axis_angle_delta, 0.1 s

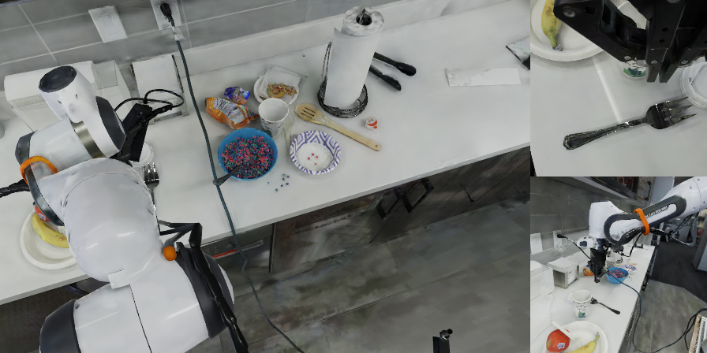R 568 243 167, 3 -3 -100, 100 -9 3, 8. Camera 101 -113 1037, 45 0 -89, 1 -100 0

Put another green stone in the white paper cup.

position: 0.6 4.4 -0.9; rotation: 0.46 0.35 -0.82 3.7; gripper: 0.0
